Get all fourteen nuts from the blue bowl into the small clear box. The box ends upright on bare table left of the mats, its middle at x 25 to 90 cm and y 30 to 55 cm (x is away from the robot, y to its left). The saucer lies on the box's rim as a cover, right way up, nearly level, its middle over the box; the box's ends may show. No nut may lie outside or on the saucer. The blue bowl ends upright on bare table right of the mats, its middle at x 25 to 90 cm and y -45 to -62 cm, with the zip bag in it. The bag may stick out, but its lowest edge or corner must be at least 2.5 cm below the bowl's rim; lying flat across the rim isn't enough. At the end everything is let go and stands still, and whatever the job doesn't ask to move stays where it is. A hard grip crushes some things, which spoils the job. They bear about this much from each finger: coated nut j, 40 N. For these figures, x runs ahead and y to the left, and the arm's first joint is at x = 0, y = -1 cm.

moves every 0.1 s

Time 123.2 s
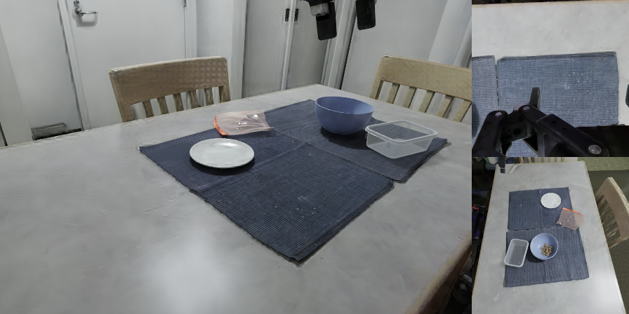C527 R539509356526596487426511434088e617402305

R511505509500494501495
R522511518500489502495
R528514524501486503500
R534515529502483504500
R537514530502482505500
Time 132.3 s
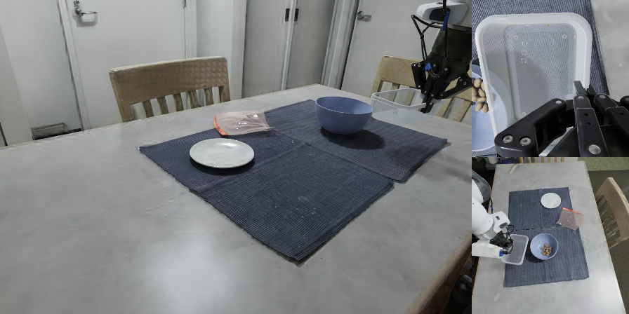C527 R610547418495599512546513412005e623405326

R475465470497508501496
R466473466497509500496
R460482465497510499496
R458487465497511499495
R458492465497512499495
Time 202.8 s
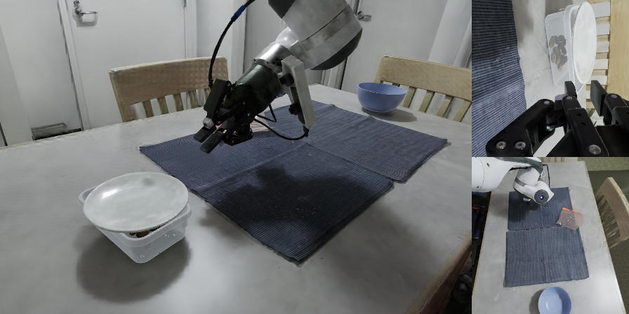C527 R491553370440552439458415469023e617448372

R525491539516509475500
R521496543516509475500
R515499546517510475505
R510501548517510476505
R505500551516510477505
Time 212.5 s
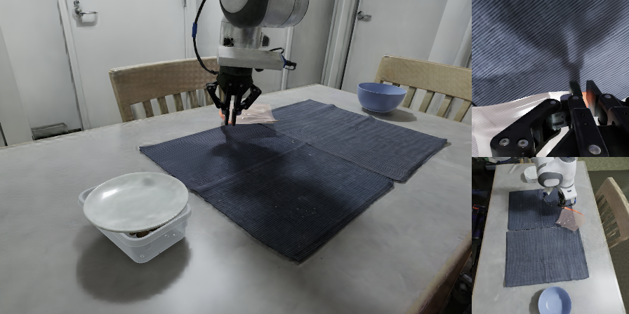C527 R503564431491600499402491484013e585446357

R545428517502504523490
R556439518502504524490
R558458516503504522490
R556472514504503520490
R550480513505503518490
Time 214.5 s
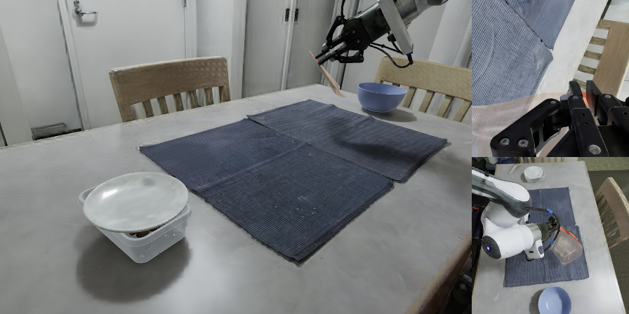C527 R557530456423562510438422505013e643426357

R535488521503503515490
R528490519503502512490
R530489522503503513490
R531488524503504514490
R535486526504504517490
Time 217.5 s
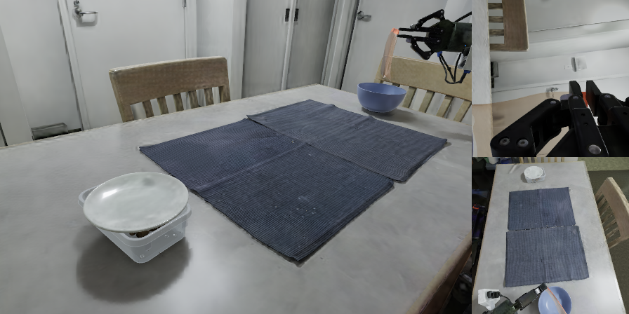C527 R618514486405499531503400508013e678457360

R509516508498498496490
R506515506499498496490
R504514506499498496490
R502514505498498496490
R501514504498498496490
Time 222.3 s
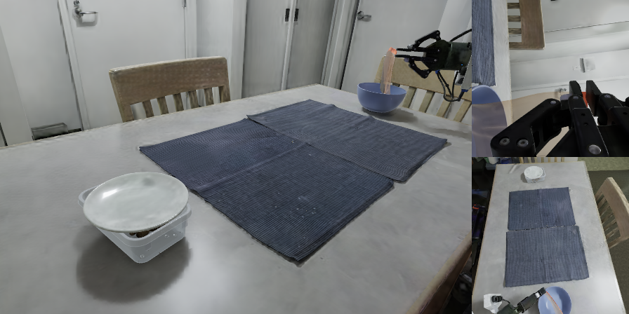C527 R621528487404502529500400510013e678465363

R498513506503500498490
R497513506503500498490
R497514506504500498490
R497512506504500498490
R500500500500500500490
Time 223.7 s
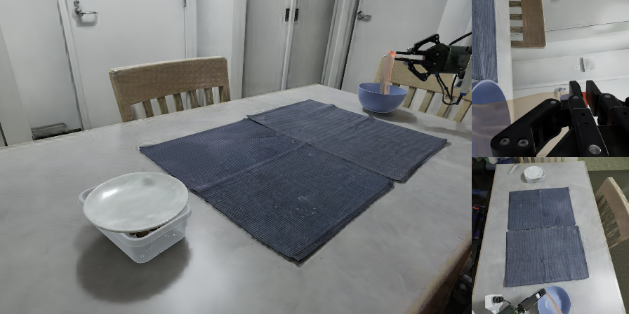C527 R621529487404502529500400508013e678467364

R500500500500500500490
R500500500
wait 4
R499499504501501500490
R499499506
R498499509502501499490
R498499511
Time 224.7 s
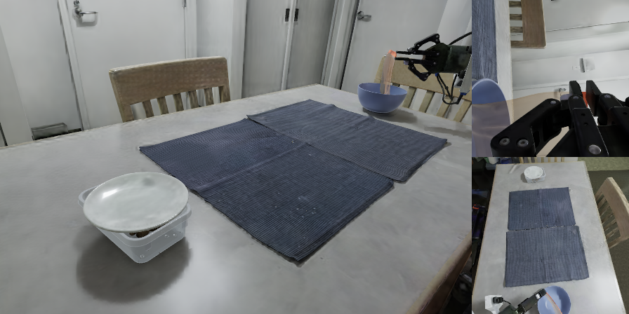C527 R621529487404502529500400508013e677467364

R497501512
R497503512
R498507510
R499510509
R499512508
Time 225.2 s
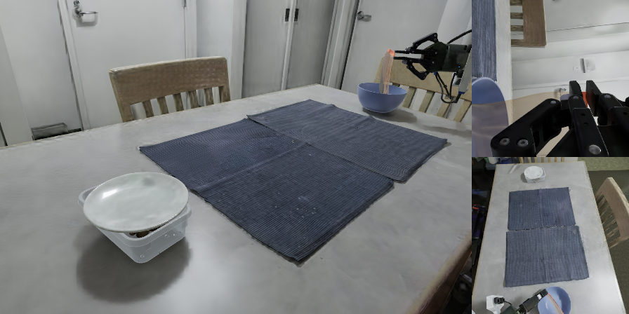C527 R621529489404503529499400508013e677468365

R499513508
R500500500500500500490
R500500500
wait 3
R500501500
R500503500
R499505500
R499506500501500499490
R498508500
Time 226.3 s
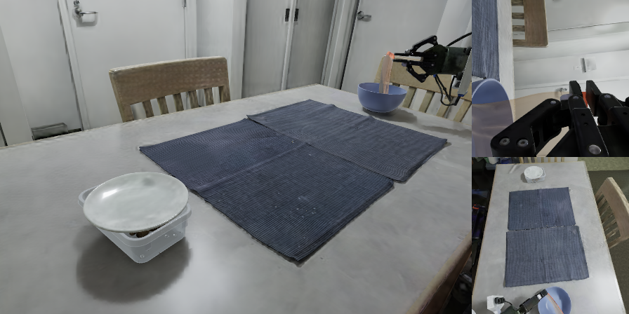C527 R621531488404503529499400508013e677468365

R498509500502500499490
R497509500
R497508501
R496507501
R496507501
R496507501
R497507501
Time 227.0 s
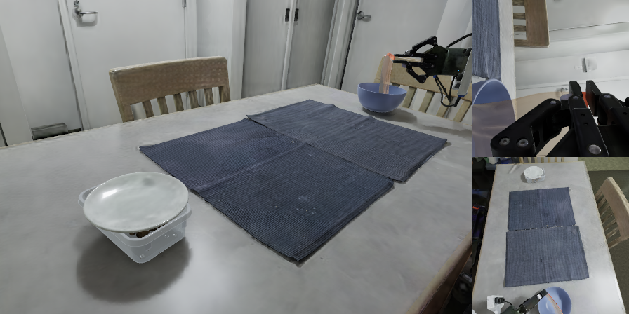C527 R621532488404503529499400508013e676469365

R497506501
R499504502
R500502502
R501501503
R501500503
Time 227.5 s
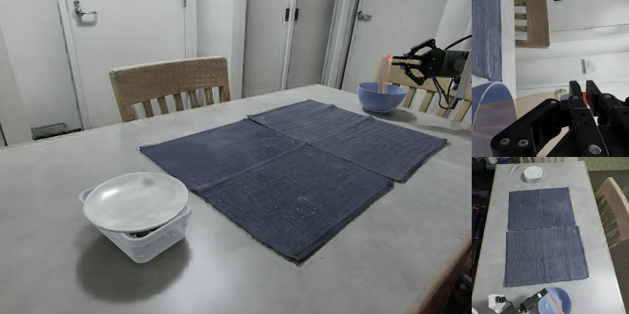C527 R620533488404503529499400506013e676469366

R501500503
R501500502
hold
hold
hold
hold
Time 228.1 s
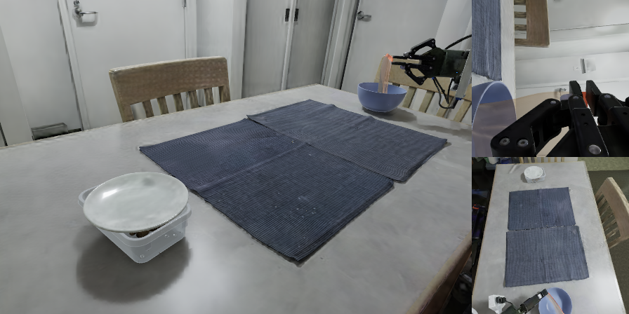C527 R620533488404503529499400506013e676470366

R500501500500500500522
R500501500500500500521
R500501500500500500521
R499501500500500500512
hold
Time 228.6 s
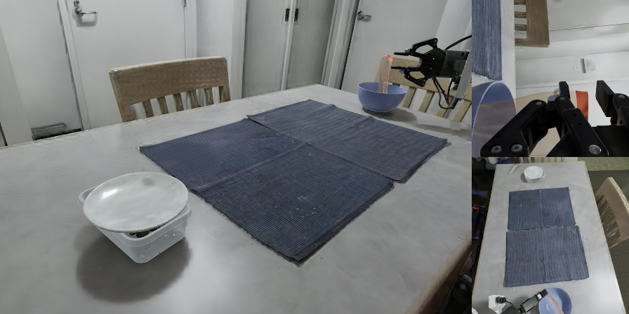C527 R620533488404503529499400506034e676470366

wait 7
R498499491
R495498483
R495490474500500500515
R497482466500501500515
R502471463499501500532
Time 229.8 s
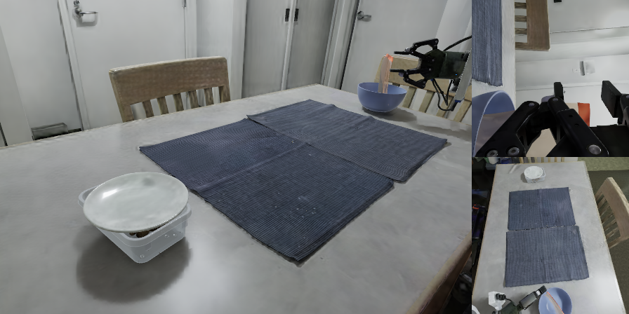C527 R619532485404502528499400505047e678467364

R505464462499501500523
R506461461498501499539
R505462461498501499533
R502472467498501499525
R499483474498501500516
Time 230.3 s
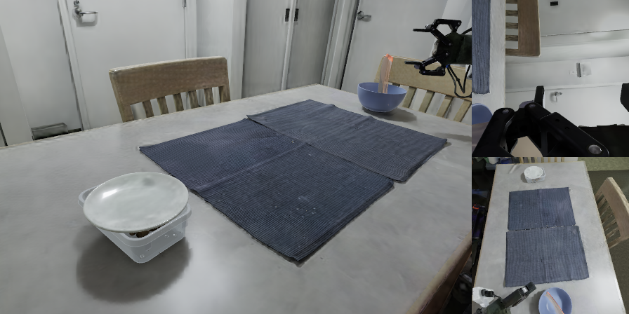C527 R621521477404503528498400505084e681455357

R498491480498501500508
R497496485
R498496488
R499496489
R499496490
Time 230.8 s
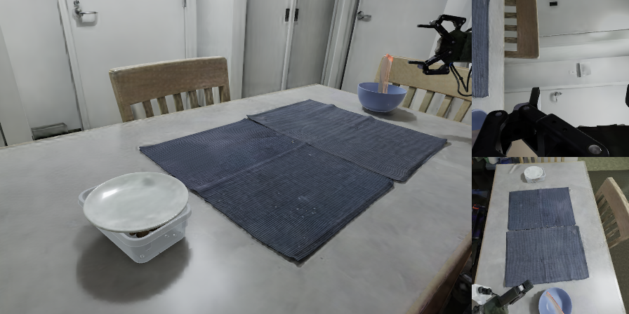C527 R621520475404502529499400505088e681452355

R498498491
R497500494
R497501497
R498501499
hold
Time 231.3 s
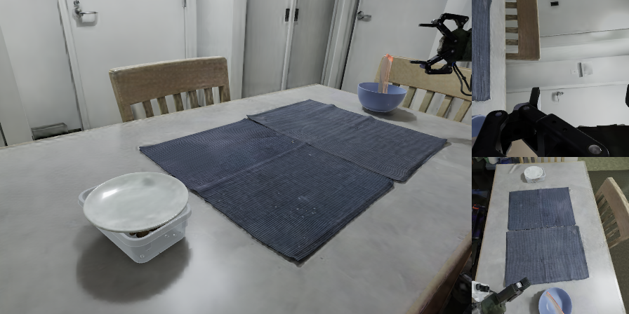C527 R621519472404503529498400507088e681449354

R500501502
R501501502
R501501502
R501501502
R501501502
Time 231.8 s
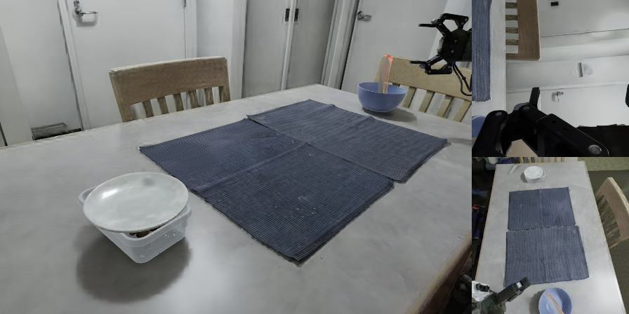C527 R621519472404503529498400507088e681449354

R501501502
R501501502
R501500502
R500500502
R500500502
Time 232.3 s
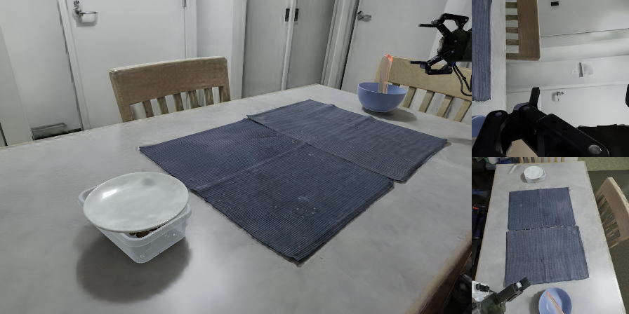C527 R621519472404504529498400507088e681449354

R500500502
R500500502
R500500502
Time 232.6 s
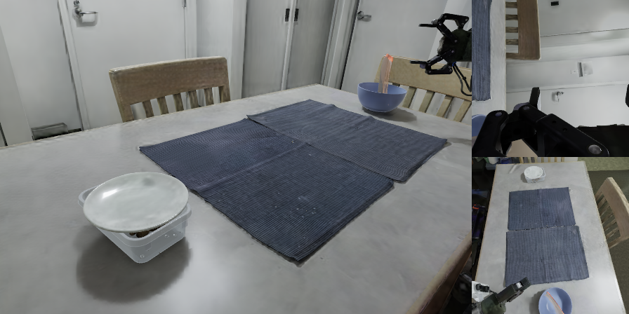C527 R621519472404504529498400506088e681449354

done
